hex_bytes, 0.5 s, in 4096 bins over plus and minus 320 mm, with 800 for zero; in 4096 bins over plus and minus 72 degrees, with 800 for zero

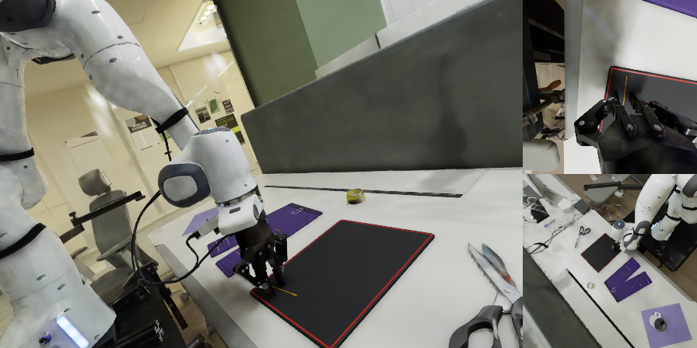R -102 335 503, -1 100 0, 74 1 67, 30. Camera 353, -8 20 98, 93 37 0

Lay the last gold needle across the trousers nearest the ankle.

7FE80380E8037FA7FEFFD
